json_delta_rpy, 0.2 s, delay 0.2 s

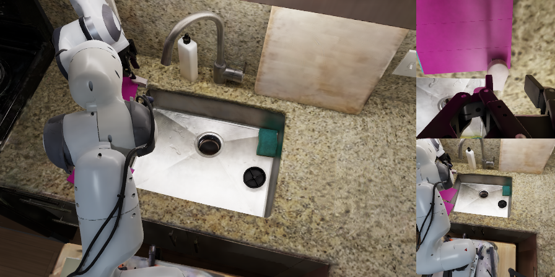R 726 187 61, 0 -24 -97, 100 -7 2, 40. Camera -3 -165 1023, 46 5 -89, 12 -99 0

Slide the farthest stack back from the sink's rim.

{"arm": {"position": {"x": 0.3, "y": 0.3, "z": 0.0}, "grip": 0.89}}
